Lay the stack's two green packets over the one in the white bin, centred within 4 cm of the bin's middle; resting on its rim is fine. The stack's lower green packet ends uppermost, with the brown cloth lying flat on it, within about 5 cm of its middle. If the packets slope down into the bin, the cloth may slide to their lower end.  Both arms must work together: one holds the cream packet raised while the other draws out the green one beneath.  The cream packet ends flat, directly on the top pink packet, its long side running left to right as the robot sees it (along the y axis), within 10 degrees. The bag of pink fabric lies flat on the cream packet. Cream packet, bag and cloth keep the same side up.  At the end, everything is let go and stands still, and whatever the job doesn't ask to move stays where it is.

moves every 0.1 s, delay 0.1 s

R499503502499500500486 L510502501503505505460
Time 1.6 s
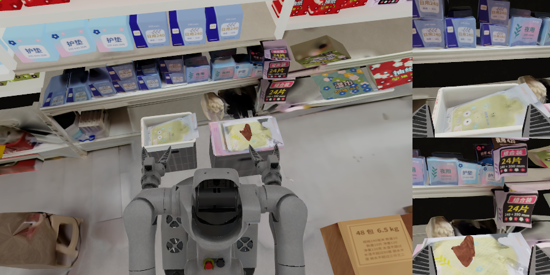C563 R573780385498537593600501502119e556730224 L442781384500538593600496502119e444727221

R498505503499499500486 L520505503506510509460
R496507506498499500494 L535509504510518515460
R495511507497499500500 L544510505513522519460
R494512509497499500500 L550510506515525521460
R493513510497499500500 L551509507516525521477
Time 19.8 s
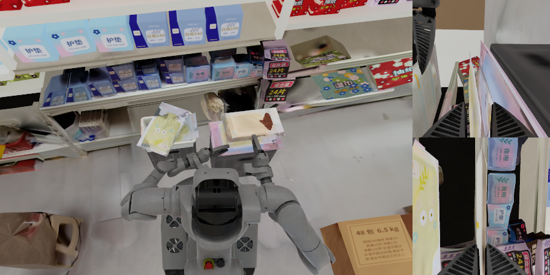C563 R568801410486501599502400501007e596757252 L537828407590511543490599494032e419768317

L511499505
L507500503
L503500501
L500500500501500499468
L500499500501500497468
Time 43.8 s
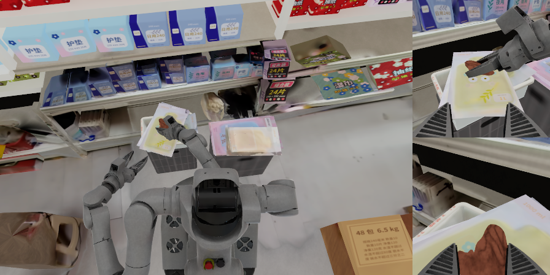C563 R439813433445562556573503568060e524764312 L421786376532551580593498464070e428733227

hold
hold
hold
hold
hold
hold
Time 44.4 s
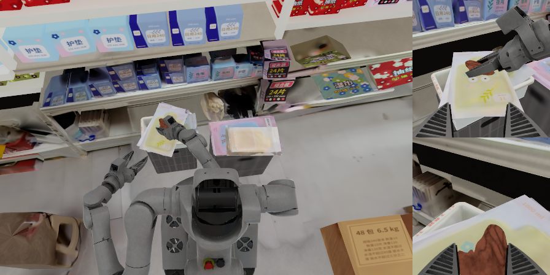C563 R439813433445562557573503568060e525764312 L421786376532551580593498464070e428733227

R500501500500500499532
R500501500500500499532
R500500500500500500529
R500497501500500500506
R500497501
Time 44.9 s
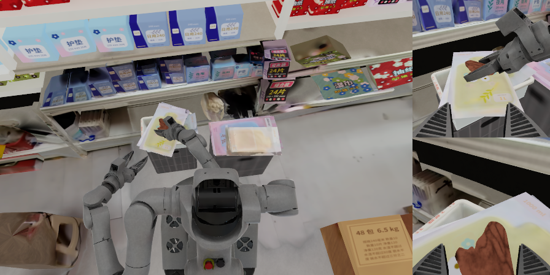C563 R439814432446563556573502568090e525764313 L421786376532551580593498464070e428733227

R500498501
hold
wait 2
R504492496
R508486491
R514479484
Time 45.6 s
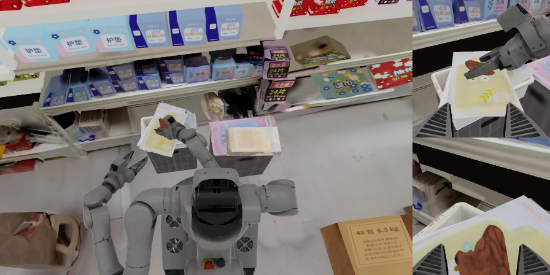C563 R440811432446562557573502568090e525765312 L421786376532551580593498464070e428733227

R520476479e517513493
R528474476e523515493
R535476476
R536478475
R537481476
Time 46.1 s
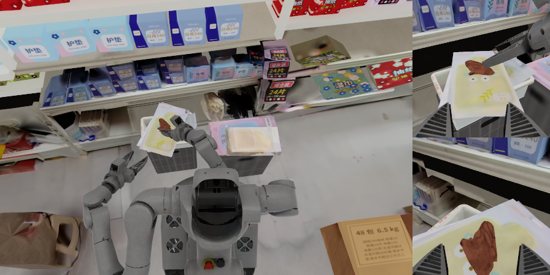C563 R452797423446562557573502568090e532770309 L421786376532551580593498464070e428733227

R527484475e489497467
R521487478e492497474
R509495486
R500500494
R498501498
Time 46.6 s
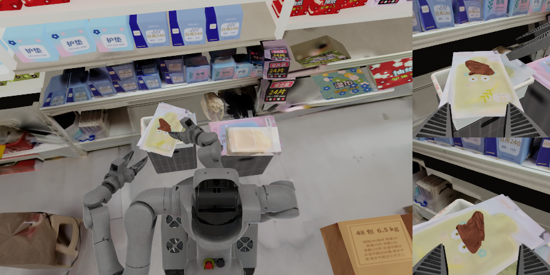C563 R463791416446563557574502568090e529769300 L421786376532551580593498464070e428733227

R499501498
R499501498
R499501498
hold
hold
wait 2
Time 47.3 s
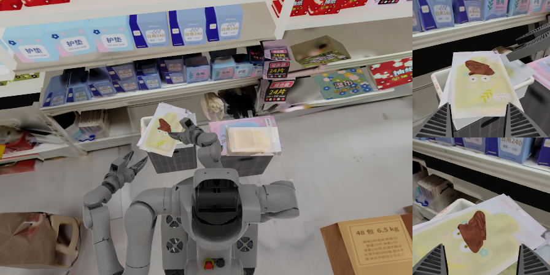C563 R463791415446563556573502568090e529769299 L421786376532551580593498464070e428733227

hold
hold
hold
hold
hold
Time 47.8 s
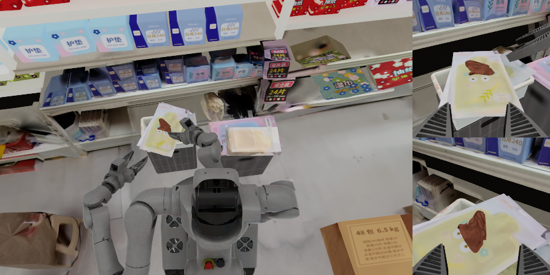C563 R463791415446563556573502568090e529769299 L421786376532551580593498464070e428733227

hold
hold
hold
hold
hold
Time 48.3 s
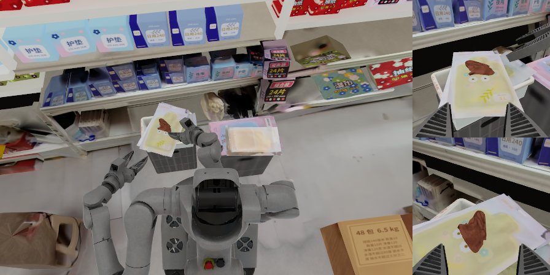C563 R463791415446563556573502568090e529769299 L421786376532551580593498464070e428733227

done
